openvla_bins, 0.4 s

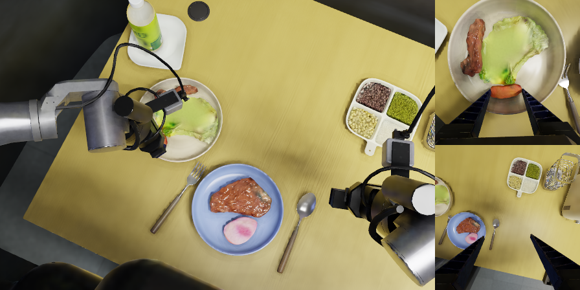R 273 93 773, 4 -9 99, 99 14 -3, 102. L -145 -29 1014, 23 6 97, 52 83 -18, 71. Camera 1008, 0 -21 -98

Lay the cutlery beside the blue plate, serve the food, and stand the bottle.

128 128 128 128 128 128 255 125 125 105 127 129 128 76
